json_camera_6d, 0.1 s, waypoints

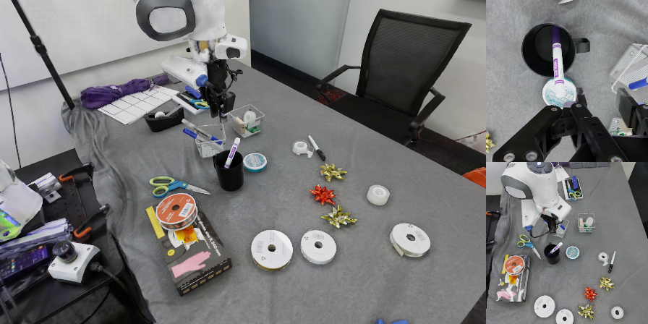R -67 -128 749, 6 73 69, -64 -50 58, 38. Camera 618, -5 -74 -67
{"arm": {"position": [-0.067, -0.128, 0.749], "rotation": [-0.763, 0.473, -0.440, -0.644, -0.499, 0.581], "gripper": 0.038}}

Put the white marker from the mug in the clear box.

{"arm": {"position": [-0.041, -0.113, 0.749], "rotation": [-0.690, 0.508, -0.514, -0.722, -0.442, 0.532], "gripper": 0.038}}
